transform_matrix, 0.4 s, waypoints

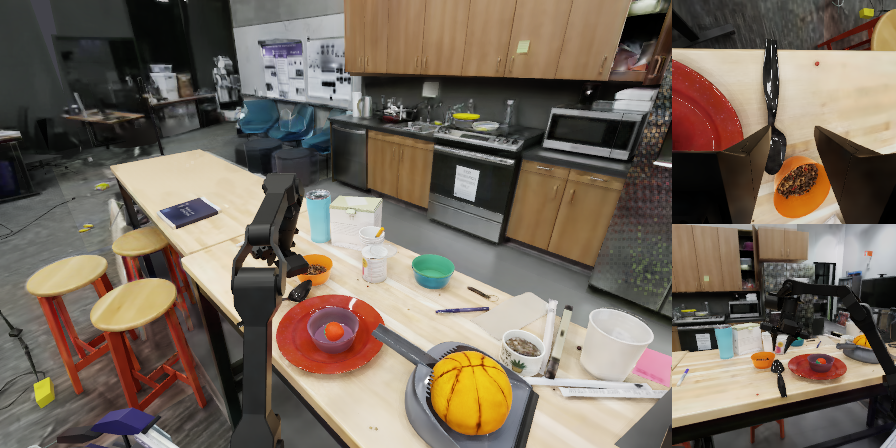R 287 315 130, -9 31 -94, 14 94 30, 39. Camera -121 -329 613, 63 64 -44, 70 -71 -4
matrix: -0.986 0.140 -0.094 0.287 0.104 0.943 0.315 0.315 0.133 0.301 -0.944 0.130; gripper: 0.039

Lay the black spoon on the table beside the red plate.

done
